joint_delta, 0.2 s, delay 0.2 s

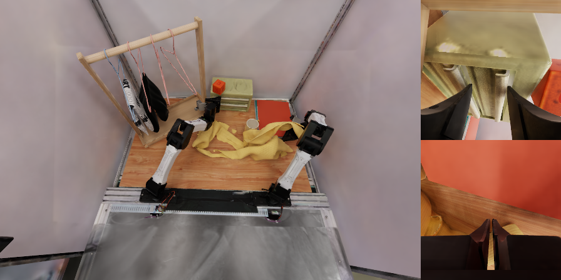R joints -30 131 101 -64 -31 -24, 373 -438 33, 21 47 -86, -7 -87 -49, 5. L joints -30 148 105 36 -25 -91, 628 -15 110, 99 -9 -13, 13 -5 99, 53. Camera -195 11 954, 51 2 -86, 3 -100 -1

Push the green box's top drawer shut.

R484434348593489499499 L481458416564502495501
